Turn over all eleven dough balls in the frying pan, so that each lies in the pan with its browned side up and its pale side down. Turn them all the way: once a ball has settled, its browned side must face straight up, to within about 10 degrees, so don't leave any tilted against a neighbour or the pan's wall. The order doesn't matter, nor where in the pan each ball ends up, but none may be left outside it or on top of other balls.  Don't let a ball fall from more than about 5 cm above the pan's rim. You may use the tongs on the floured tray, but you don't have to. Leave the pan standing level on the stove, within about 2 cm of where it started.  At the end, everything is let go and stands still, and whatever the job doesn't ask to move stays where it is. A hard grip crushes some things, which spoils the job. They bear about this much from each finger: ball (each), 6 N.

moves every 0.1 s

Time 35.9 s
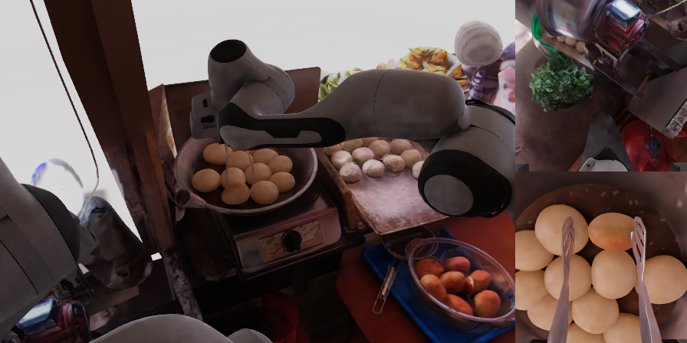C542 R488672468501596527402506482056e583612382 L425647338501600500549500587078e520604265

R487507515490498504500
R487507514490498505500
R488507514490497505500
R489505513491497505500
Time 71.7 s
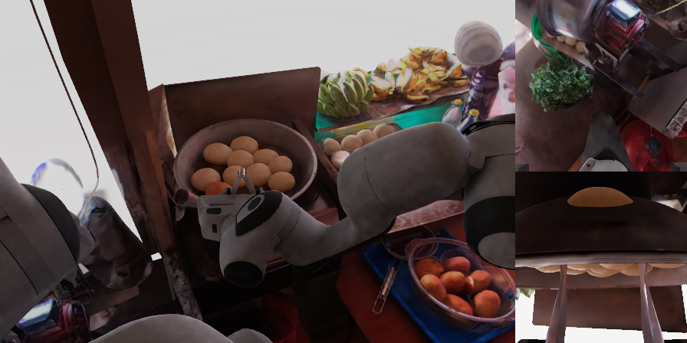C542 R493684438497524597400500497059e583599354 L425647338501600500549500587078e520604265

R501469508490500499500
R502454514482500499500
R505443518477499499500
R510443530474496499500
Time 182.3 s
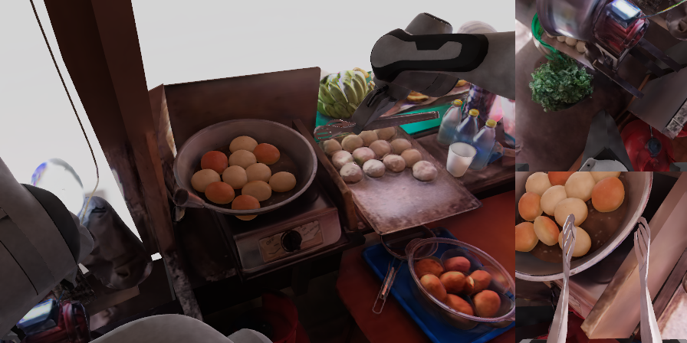C542 R563664471462592494553527580056e621585365 L425647338501600500549500587078e520604265

R452479505506483492500
R451479505506482492500
R453480505506482492500
R452480505507482492500
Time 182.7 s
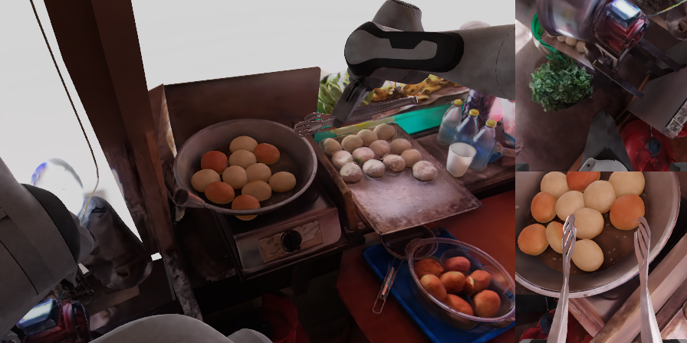C542 R550659472468595495542519589056e614587367 L425647338501600500549500587078e520604265

R452481506507481492500
R452481506507481492500
R451481506507481492500
R450481506507482491500
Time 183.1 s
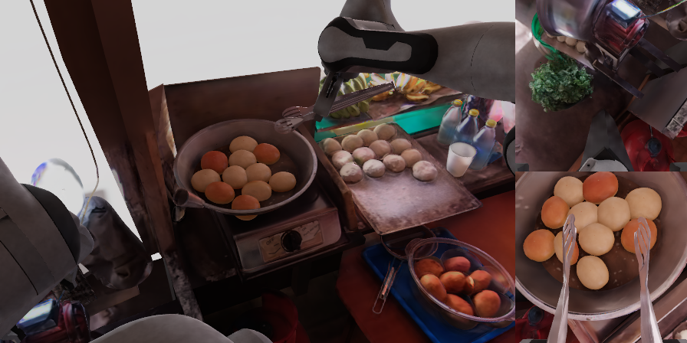C542 R537655474475597497529510595056e608590370 L425647338501600500549500587078e520604265

R452482506506483492500
R461485504505486493500
R466486504504487494500
R472487503503489494500
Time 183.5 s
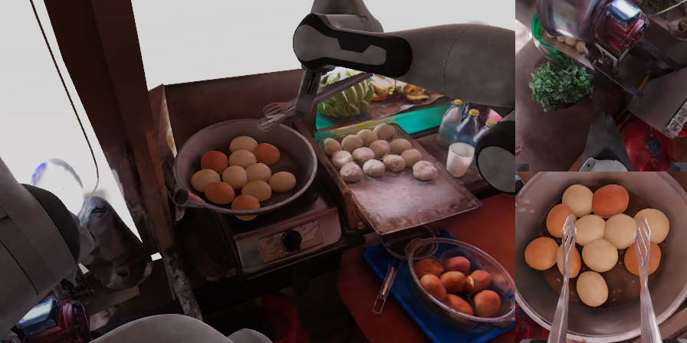C542 R527652475480598499519505598056e601594374 L425647338501600500549500587078e520604265

R475487502503490495500
R477488501503491495500
R480489500503491496500
R482490499502492496500
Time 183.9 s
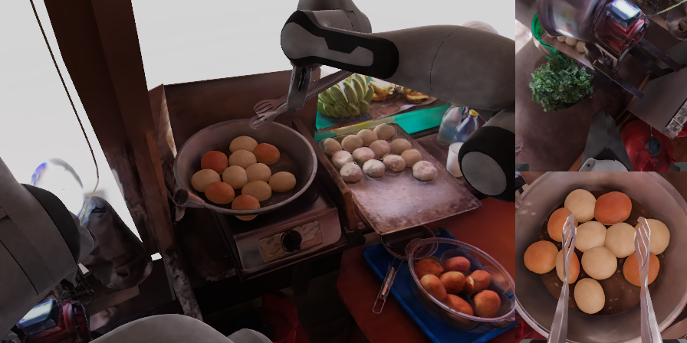C542 R522650477482598500513502599056e597597376 L425647338501600500549500587078e520604265

R484490498502493496500
R484490498502493496500
R484490498502493496500
R486491497501494497500
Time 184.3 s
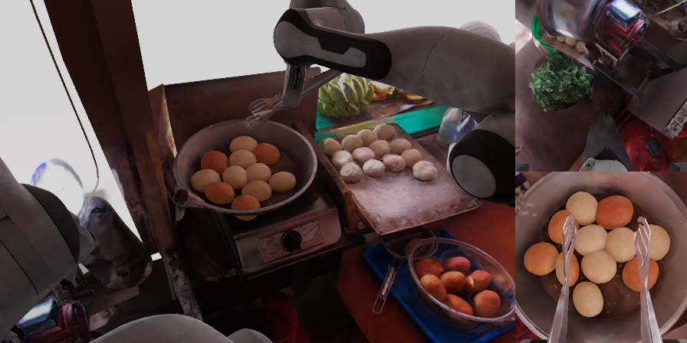C542 R519649477484599500510501600056e595599378 L425647338501600500549500587078e520604265

R489492497501495497500
R492493497501495498500
R493493496501496498500
R495493496501496498500
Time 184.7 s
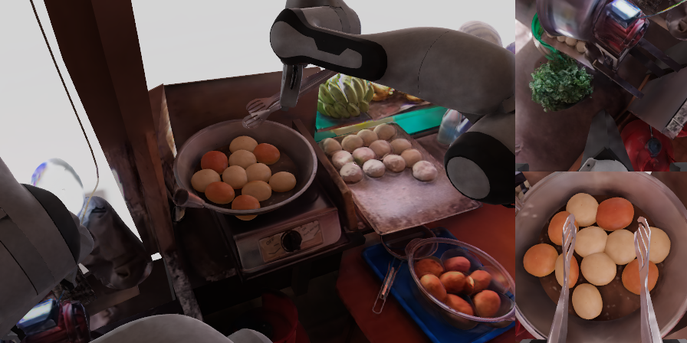C542 R518649477485599500509501600056e594600378 L425647338501600500549500587078e520604265

R495492496501496498500
R495493496501497498500
R496496497
R497499498
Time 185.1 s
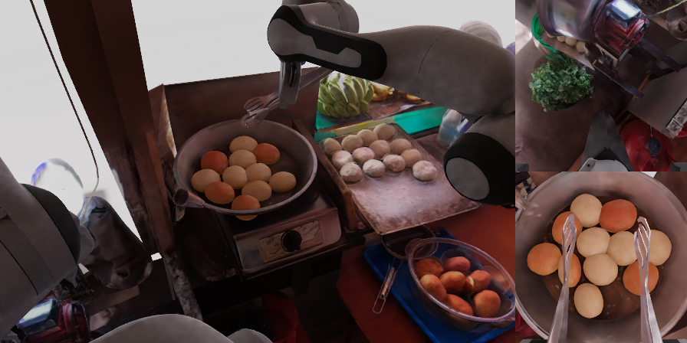C542 R516647476486599501506500600056e594601378 L425647338501600500549500587078e520604265

hold
Re504500503
Re504499503
hold
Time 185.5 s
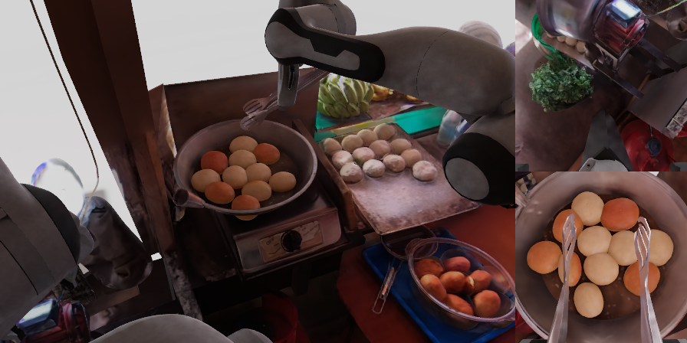C542 R516648476487599501504500600056e593601379 L425647338501600500549500587078e520604265

R502498502
R502497501
R501497500
R500498498
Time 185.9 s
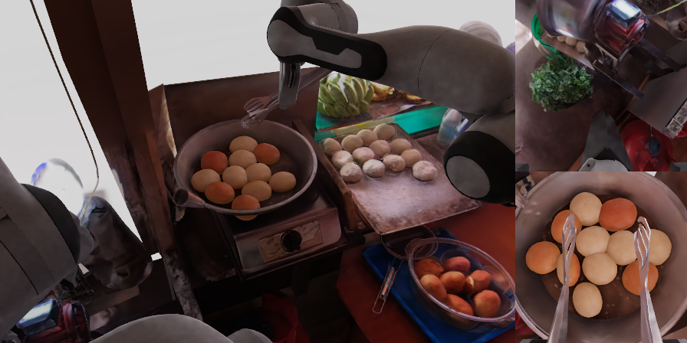C542 R516648477487599501505500600056e594601379 L425647338501600500549500587078e520604265

R499499498
R500499498
hold
hold
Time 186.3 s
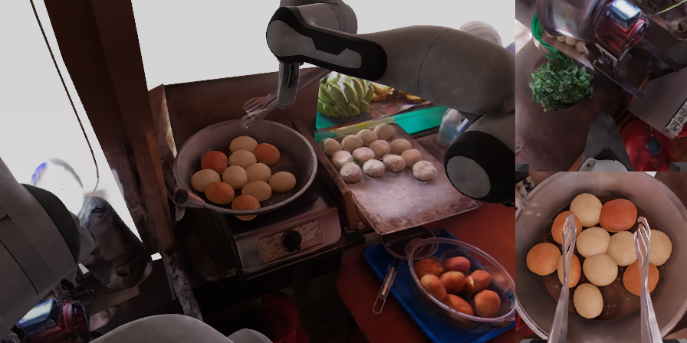C542 R516647477487599501506500600056e594601379 L425647338501600500549500587078e520604265

hold
hold
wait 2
R501502499
R500500499499497496500
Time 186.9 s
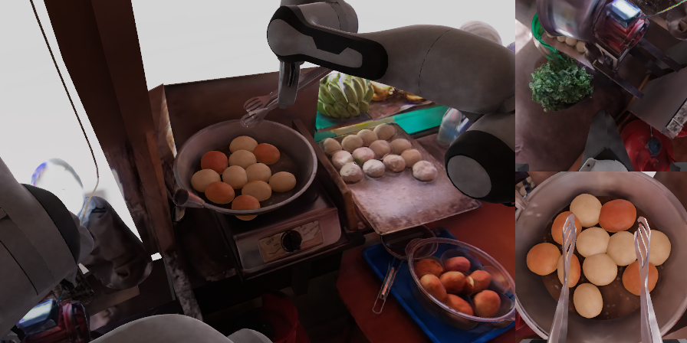C542 R516647477487599501506500600056e594601379 L425647338501600500549500587078e520604265

R498499500499495492500
R499500500499488489500
R497501502500483487500
R495507506501477487500
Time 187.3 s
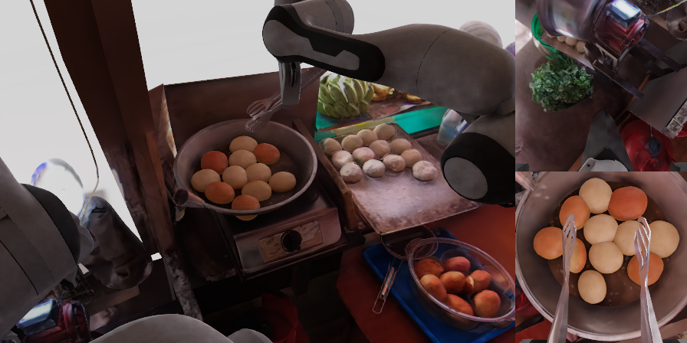C542 R518646475496600500496500600056e593602380 L425647338501600500549500587078e520604265

R493511509502475488500
R491514510502473489500
R490514509502473489500
R489513507502473489500
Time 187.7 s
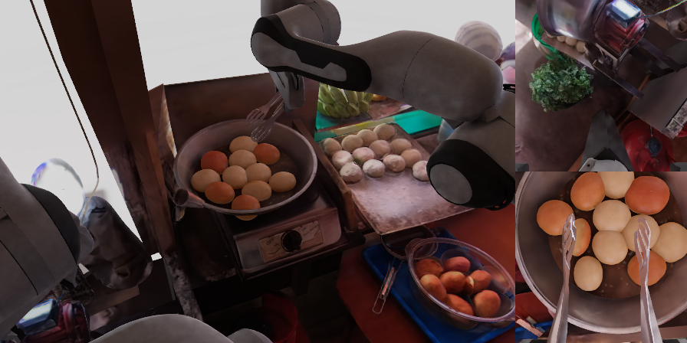C542 R517649476507600503472499596056e589606382 L425647338501600500549500587078e520604265

R488512506503473489500
R487511504504473489500
R486512502505472489500
R484512500505472490500
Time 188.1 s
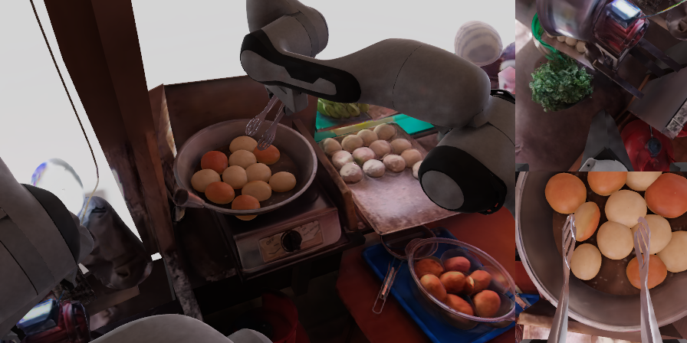C542 R515652476515598510448500586056e586609382 L425647338501600500549500587078e520604265

R483513500506472491500
R483515499506473491500
R485516498507473491500
R486516495507473492500
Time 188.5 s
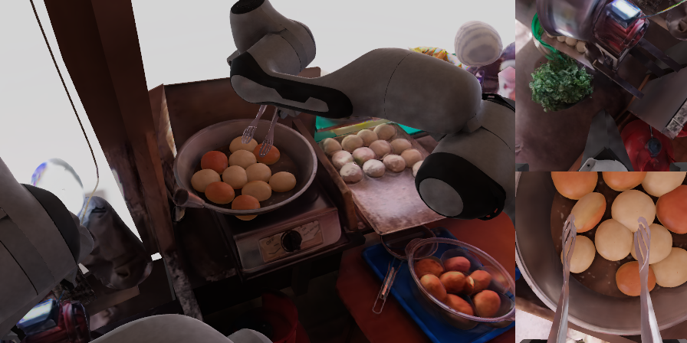C542 R510656477519596522428499569056e584609380 L425647338501600500549500587078e520604265

R488515492507472492500
R491513489507472493500
R493511486507473493500
R496515484507473494500
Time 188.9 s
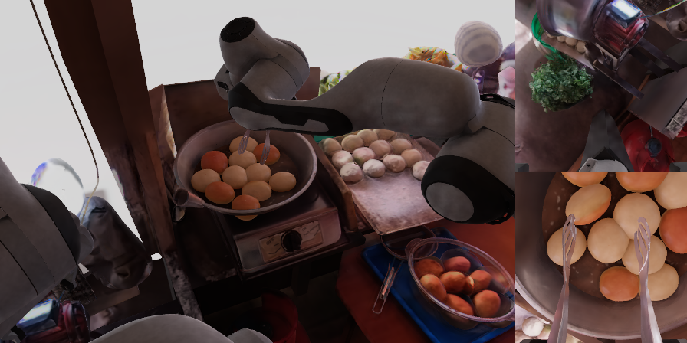C542 R505660475517592535412498548056e584606376 L425647338501600500549500587078e520604265

R498518482507474494500
R502516485505481496500
R504516485504484496500
R505513488505486496500
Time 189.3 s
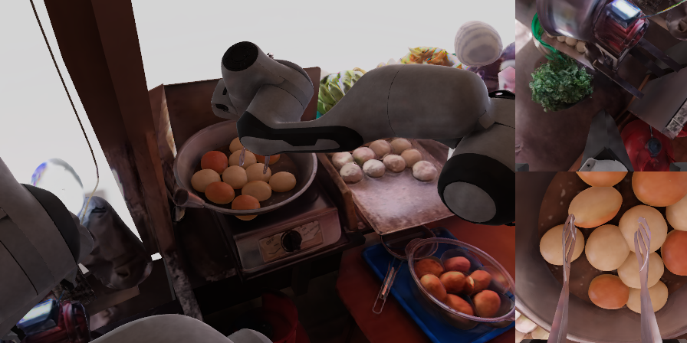C542 R503665471513589545405498530056e587602371 L425647338501600500549500587078e520604265

R504511489505487496500
R503510490505488497500
R504506493503492497500
R505504495503494498500
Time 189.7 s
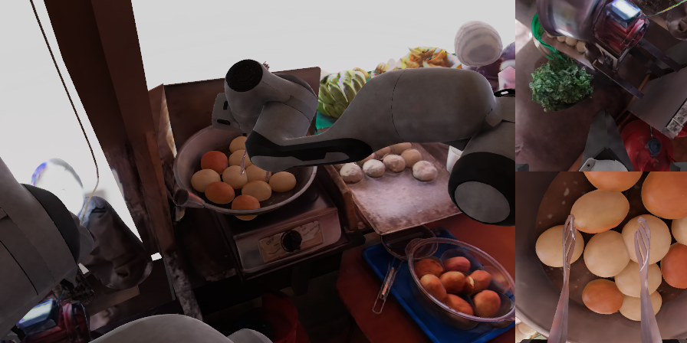C542 R502669468509586550402499520056e589599369 L425647338501600500549500587078e520604265

R505503496504495498500e506494497
R504504497505495498500
R504506495505496498500
R504506496504498499500
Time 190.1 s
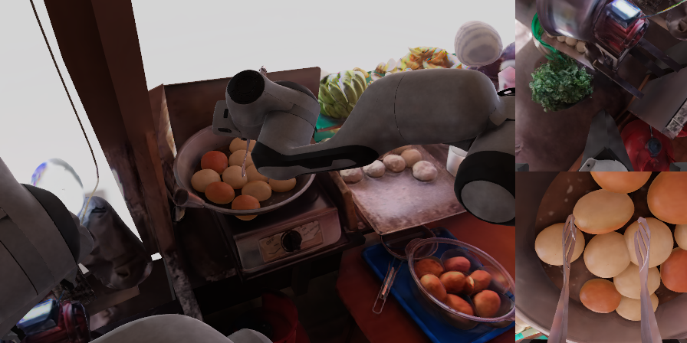C542 R502670467508583555401500514056e590598368 L425647338501600500549500587078e520604265

R505504499
R505501500
R504499501
R504498502
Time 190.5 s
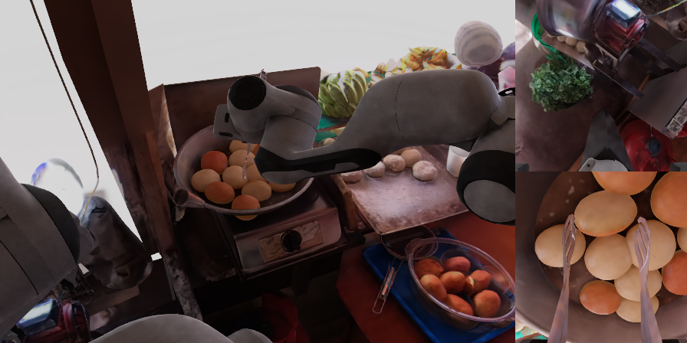C542 R503671466508583556401500514056e590598368 L425647338501600500549500587078e520604265

R503498502
R503499502
R502500501
hold
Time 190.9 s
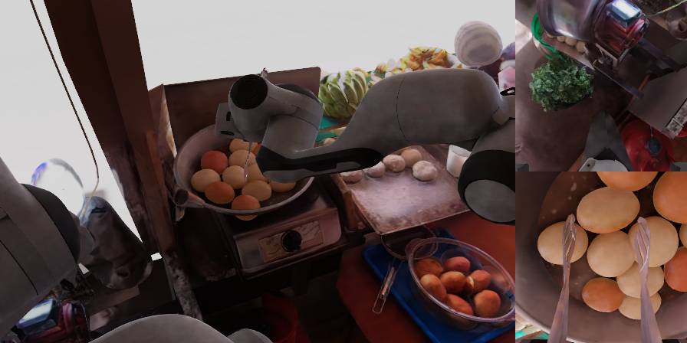C542 R504670467508582556401500515056e590597368 L425647338501600500549500587078e520604265

hold
hold
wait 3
R497510498
R495521495
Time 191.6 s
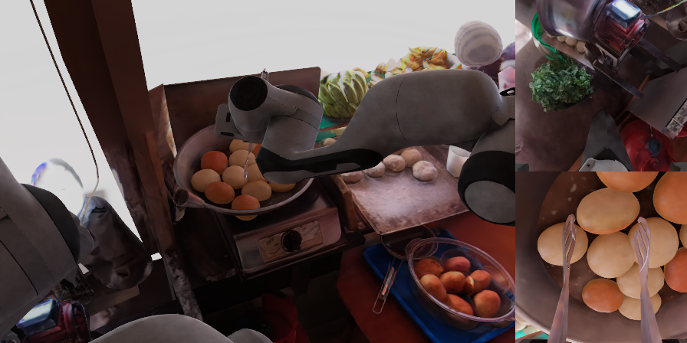C542 R504671466508582556401500514056e590598368 L425647338501600500549500587078e520604265

R495530495
R495537496
R495534500
R496530502
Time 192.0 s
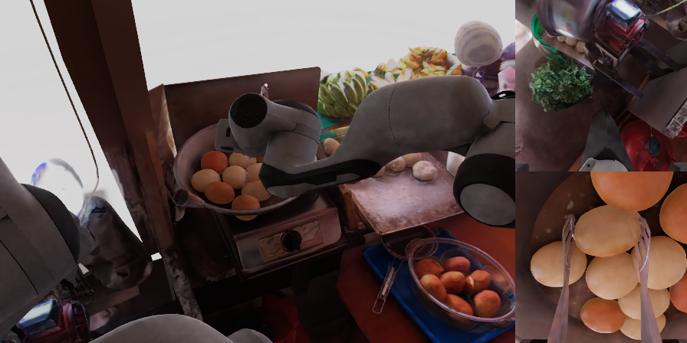C542 R503680464508583556401500514056e589599368 L425647338501600500549500587078e520604265

R496520504
R496513504
R496508504
R496505504
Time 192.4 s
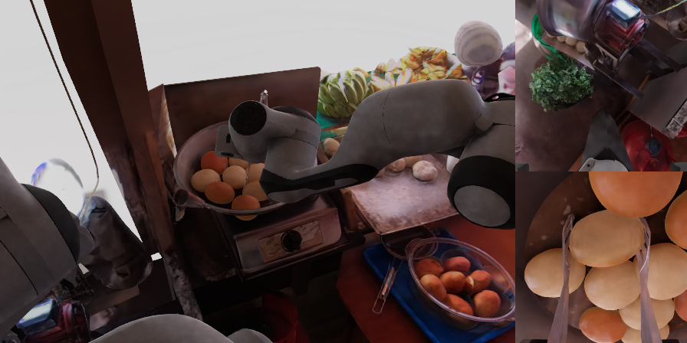C542 R503683464508583556401500514056e587600368 L425647338501600500549500587078e520604265

R496504504
R496505504
R496504504501500499495
R496504504501500499495
R496502504501500500495
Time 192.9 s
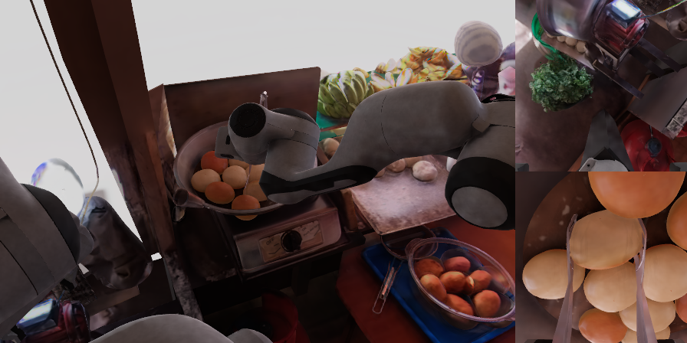C542 R503684464508582556401500514051e587600368 L425647338501600500549500587078e520604265

R497500503501500500495
R497499503500500500495
R498499501500500500495
R500499501500500500495
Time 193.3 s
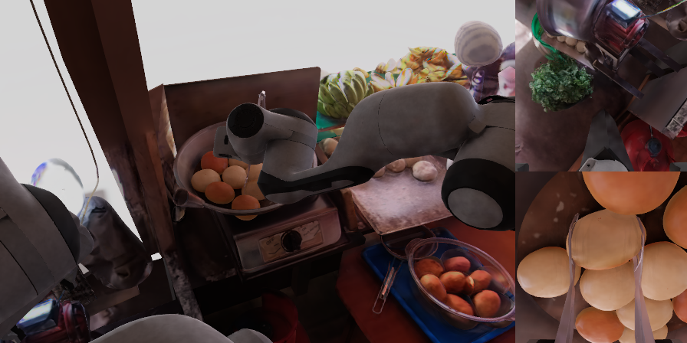C542 R502684465508582557401500514049e586601369 L425647338501600500549500587078e520604265

R501500500500500500495
R501489496505500499509
R500478491510500498500
R500470485516500498500
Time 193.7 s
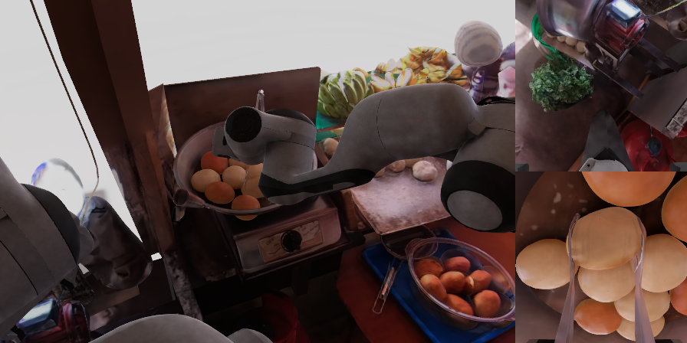C542 R501682465509578562401500514049e586601367 L425647338501600500549500587078e520604265

R501466479519500497500
R505473474520501497500
R510484472520501496500
R513502473520502496500
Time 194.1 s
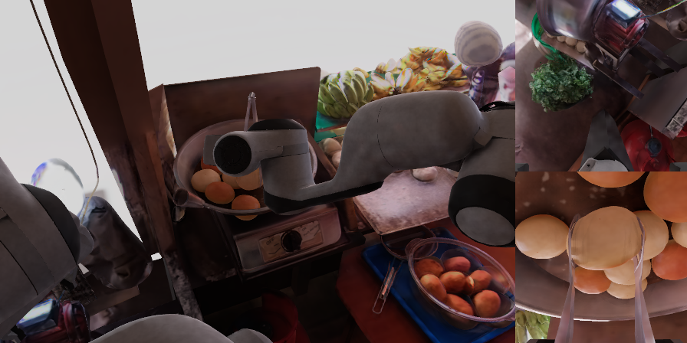C542 R498675461510560579401499513049e584599361 L425647338501600500549500587078e520604265

R514517474520502496500
R514524476519502496500
R511527479518501496500
R509522485514501496500
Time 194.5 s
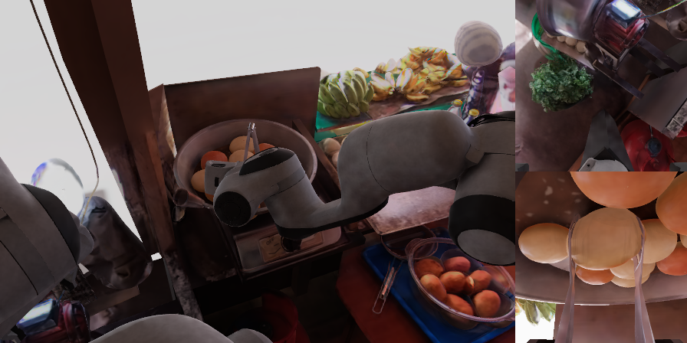C542 R499681454511542590401499513049e581600356 L425647338501600500549500587078e520604265

R508517489511501497500
R508509495507502498514
R509503498503502498507
R509500499
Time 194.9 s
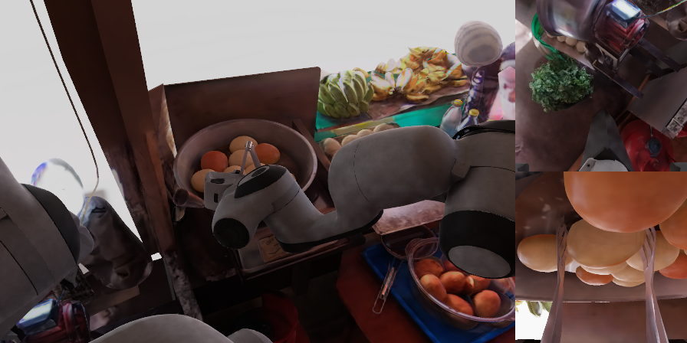C542 R499685452512535593401499513063e578603354 L425647338501600500549500587078e520604265

R509498499501501499495
R509498499
R508499498500501499495
R508500497
